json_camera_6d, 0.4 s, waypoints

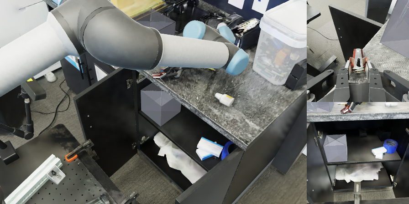R 48 -113 1153, -70 38 60, 18 -72 67, 28. Camera 1179, 0 -68 -74
{"arm": {"position": [0.048, -0.113, 1.153], "rotation": [-0.693, -0.574, -0.437, 0.178, -0.723, 0.667], "gripper": 0.028}}

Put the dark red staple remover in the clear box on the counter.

{"arm": {"position": [0.048, -0.137, 1.127], "rotation": [-0.695, -0.572, -0.435, 0.177, -0.723, 0.668], "gripper": 0.000}}
